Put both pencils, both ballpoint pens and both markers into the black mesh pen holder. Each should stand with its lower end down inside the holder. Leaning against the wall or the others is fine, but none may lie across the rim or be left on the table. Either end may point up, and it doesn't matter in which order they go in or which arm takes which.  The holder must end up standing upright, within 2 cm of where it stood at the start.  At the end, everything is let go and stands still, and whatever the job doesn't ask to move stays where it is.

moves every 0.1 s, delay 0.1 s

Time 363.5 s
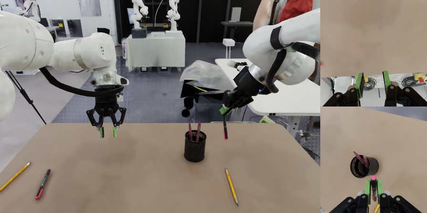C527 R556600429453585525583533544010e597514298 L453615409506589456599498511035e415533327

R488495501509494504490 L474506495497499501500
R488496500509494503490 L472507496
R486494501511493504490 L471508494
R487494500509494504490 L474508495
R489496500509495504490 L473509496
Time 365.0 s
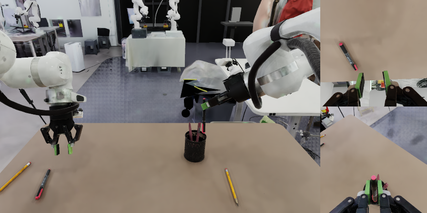C527 R538595430430561538559518579010e595514297 L413629402507588453599499513035e404527323

R492498501504498502490 L478511496
R494500500503498501490 L481510497
R494499501504497501490 L484509497
R494498500503498502490 L485508497
R495500501502499502490 L486507498
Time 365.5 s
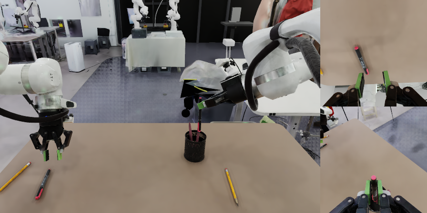C527 R535595431427556539555514583010e595514297 L403634401506588453599500513035e402527323

R495499501 L490506499
R495499500502499501490 L490507498
R496499501 L491507498
R496499501 L492505499
R496500500 L493505499
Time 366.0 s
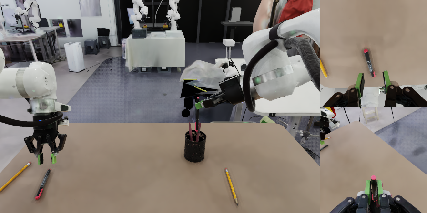C527 R533594431425554539553513584010e594514298 L398637400507588453599499513035e401527323

R497500500 L494504499
R497499501 L494505499
R497500501 L494505499
R496500501 L494505499
L496503500
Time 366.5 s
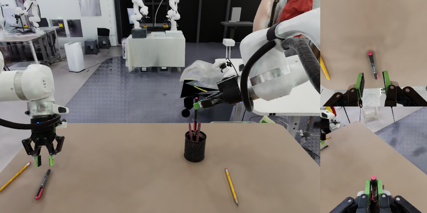C527 R531595431425554539553513584010e594514299 L396639399507588453599499513035e401528323

L498501500
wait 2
R500509498 L499508498
R500520497 L499516497
R500532495 L499521497
R500533496 L500519500
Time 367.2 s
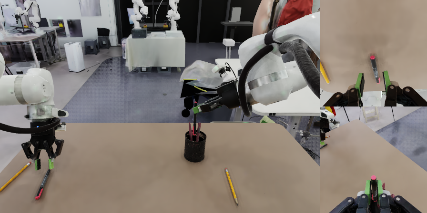C527 R531600430425554539553513584010e593515300 L395643399506588453599500512035e401528324

R500531495 L501513501
R500530495 L501510500500499500500
R500524496 L500507499500499500466
R500519497 L500506500501499500466
R500511498 L500503500501499500468
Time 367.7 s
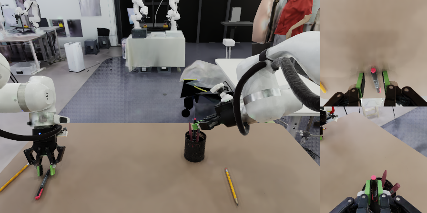C527 R531615428425554539553513584010e592517306 L395649399506588453599500513028e401530326

R500509498 L499503499500499500477
R500506499501499500514 L499504499500500500486
R500504499501499500512 L499504499500500500491
R500502499500500500512 L501493500500500500491
L503482500500500500491
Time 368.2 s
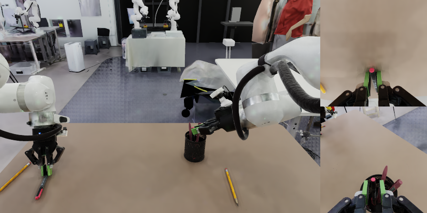C527 R531619427425554539553512584020e592517308 L395649399507588453599500513010e401529326

R502498498 L510470501
R504497497 L516466502
R507495495 L519470503
R510495493 L521474504500501500491
R511495491499500500500 L523475504501501500491
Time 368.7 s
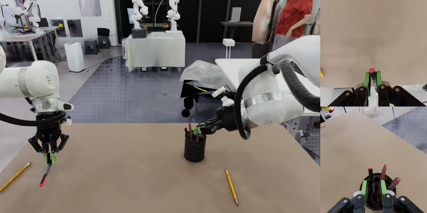C527 R533618426426554540553512584022e592517306 L402635400507588454599499513010e402526322

R511495491 L523478503502501499491
R512496489497502498500 L525479503503501498491
R514497487496503497500 L526480504503502498491
R510498490497502498500 L518486503
R509500489496503498512 L520487503503502498491
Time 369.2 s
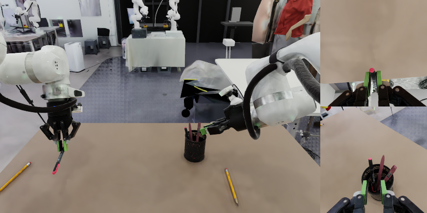C527 R539616422428557540556514581022e594515300 L415624403507590458599496509010e403524318

R513503488493505496512 L522487505505503496491
R510501489495504496509 L519488503504502497491
R508500489495505496500 L519489502504503498491
R511507488492507495500 L523490505505504496491
R513510484488509492500 L533484507509505495491
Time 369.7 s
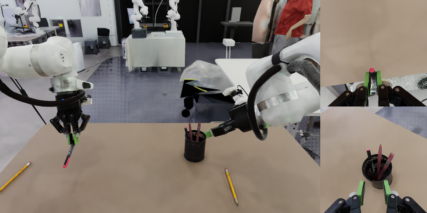C527 R544617418435565540564518574034e595513295 L425618405510593464600491503010e404522315

R511507483487511491500 L533482505509506495491
R511510484487511490500 L531486505510507493491
R511513484486511491500 L531488506510507493491
R508508491492507495500 L518494503507504496491
R508508492492507494500 L519493502507505495491
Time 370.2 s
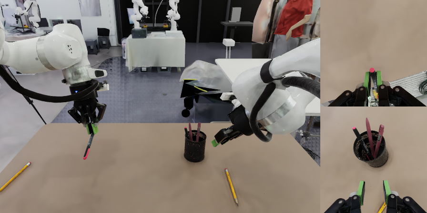C527 R550623410453581534580522556033e595512290 L442610409516596479598481489010e404520309

R508510489489510493500 L525491506510507493491
R507509490491507493500 L521493504508504495491
R506508491492507494500 L520494501508505496491
R509512489489510493500 L524493506510508493491
R506510491492506493500 L521493503508505494491
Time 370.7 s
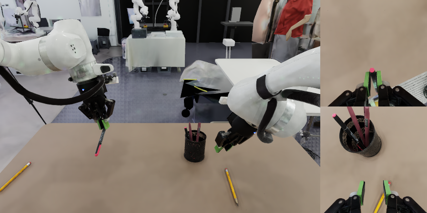C527 R553627406466590527589521540033e594512290 L453606412523597492594475475010e404518304

R504507494492507494500 L520494501507504495491
R507510492488510493500 L524492507510507494491
R506509494491506493500 L522493504508505495491
R503507497492507494500 L521496502507505495491
R505509493489510493500 L524493506511507493491
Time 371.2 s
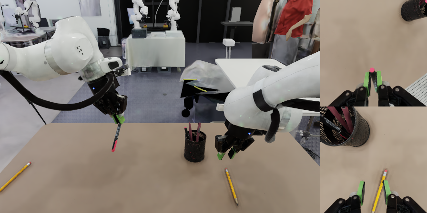C527 R555632402480597515596516525033e594513293 L465602414532595503588471461010e404516301

R505507496492507494500 L522494503508505494491
R502505499493506495500 L522496501507505495491
R505507494491508494500 L525493507510507493491
R504505496493505494500 L522495505508505495491
R502504499495505496500 L522499503507505495491
